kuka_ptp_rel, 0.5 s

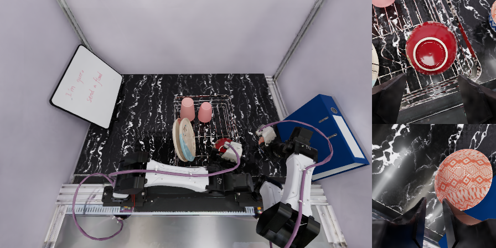R joints -31 48 36 -56 -25 -70, 174 -359 101, 52 18 -83, 63 -74 23, 26. L joints -91 113 89 -36 -58 -57, 124 -147 145, 85 -28 -45, -31 -95 2, 77. Camera -120 11 854, 51 1 -86, 0 -100 -1

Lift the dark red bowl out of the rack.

R: PTP_REL {A1 -0.50, A2 0.26, A3 1.54, A4 -1.60, A5 -0.36, A6 -0.78}
R: GRIP(27.2)
L: GRIP(78.3)
